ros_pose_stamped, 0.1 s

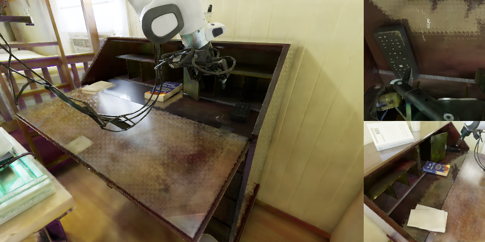R 584 -430 97, 39 -20 -90, 8 98 -19, 84. Camera -6 -693 294, 73 50 -47, 56 -83 0
pose: {position: {x: 0.5845, y: -0.4299, z: 0.0968}, orientation: {x: 0.018, y: 0.974, z: -0.101, w: 0.204}}
gripper: {position: 0.0839}

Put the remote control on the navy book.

pose: {position: {x: 0.5968, y: -0.4769, z: 0.0799}, orientation: {x: 0.024, y: 0.972, z: -0.079, w: 0.218}}
gripper: {position: 0.0838}
